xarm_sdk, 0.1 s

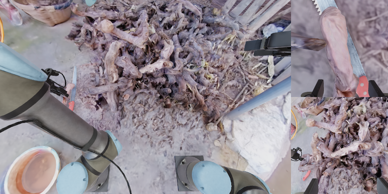R 330 -288 580, 53 58 -61, 32 -81 -49, 88. L 463 556 67, -3 -19 -98, -25 -95 19, 69. Camera 75 -6 803, 45 -1 -89, -1 -100 1
right.set_servo_cartesian([330.0, -288.4, 580.2, -141.5, -38.3, -4.4])
right.set_gripper_position(850)
left.set_servo_cartesian([462.7, 556.0, 66.6, 169.1, -1.1, -14.5])
left.set_gripper_position(673)

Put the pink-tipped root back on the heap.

right.set_servo_cartesian([330.0, -288.4, 580.0, -141.4, -38.3, -4.5])
left.set_servo_cartesian([462.7, 553.9, 56.6, 169.1, -1.1, -14.5])
left.set_gripper_position(674)
